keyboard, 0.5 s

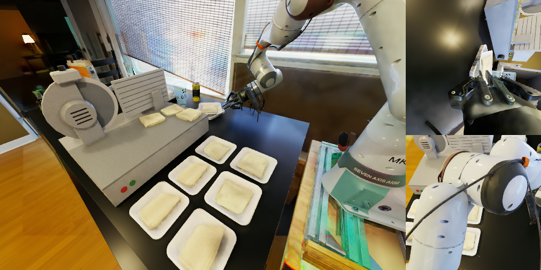R 122 409 849, -85 53 2, -53 -85 5, 17. Camera 473, -2 59 80, 100 4 0

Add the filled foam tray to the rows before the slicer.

> w1
